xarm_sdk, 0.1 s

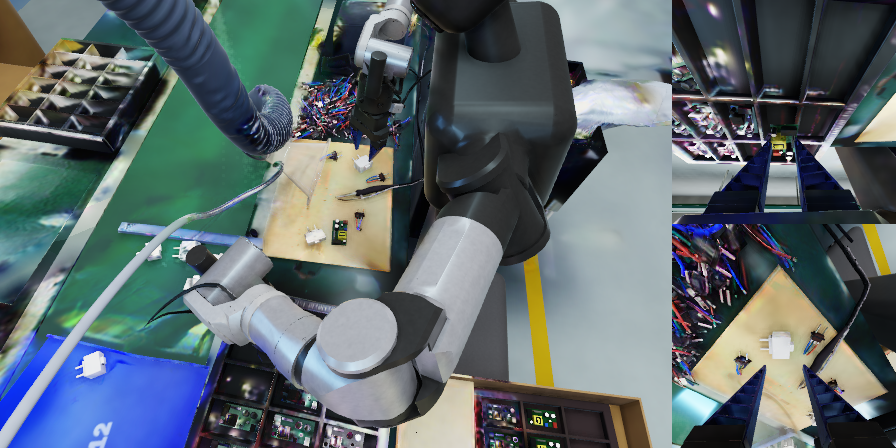R 206 -196 74, 3 4 -100, -76 65 0, 53. L 252 367 114, -25 -1 -97, 6 -100 -1, 33. Camera 141 579 916, 10 -53 -84, -98 -19 0
right.set_servo_cartesian([205.6, -196.3, 74.2, 179.8, 2.9, -130.4])
right.set_gripper_position(440)
left.set_servo_cartesian([252.4, 366.9, 113.7, -179.5, 14.6, 3.6])
left.set_gripper_position(273)

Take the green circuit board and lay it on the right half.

right.set_servo_cartesian([204.6, -164.5, 81.6, 178.6, 4.8, -122.3])
right.set_gripper_position(444)
left.set_servo_cartesian([247.7, 334.4, 115.8, -179.0, 13.6, 11.3])
left.set_gripper_position(0)
